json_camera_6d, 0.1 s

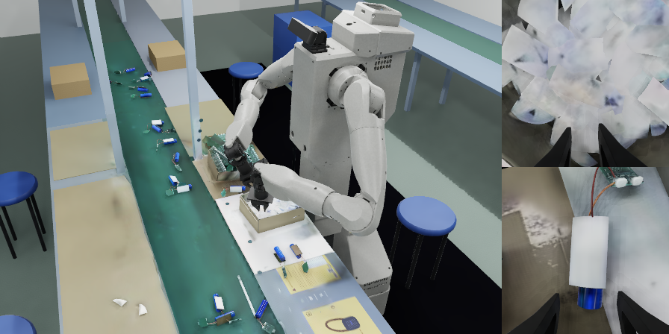R 20 83 2157, 46 72 52, 6 56 -83, 47. L 46 171 1942, 5 70 72, 97 14 -21, 22. Camera 1310, 0 -83 -56
{"right": {"position": [0.020, 0.083, 2.157], "rotation": [0.886, -0.410, -0.216, 0.055, 0.557, -0.828], "gripper": 0.047}, "left": {"position": [0.046, 0.171, 1.942], "rotation": [0.246, -0.704, 0.666, 0.968, 0.142, -0.207], "gripper": 0.022}}

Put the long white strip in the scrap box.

{"right": {"position": [0.006, 0.058, 2.140], "rotation": [0.889, -0.407, -0.212, 0.056, 0.555, -0.830], "gripper": 0.048}, "left": {"position": [0.047, 0.156, 1.933], "rotation": [0.246, -0.704, 0.666, 0.968, 0.142, -0.207], "gripper": 0.022}}
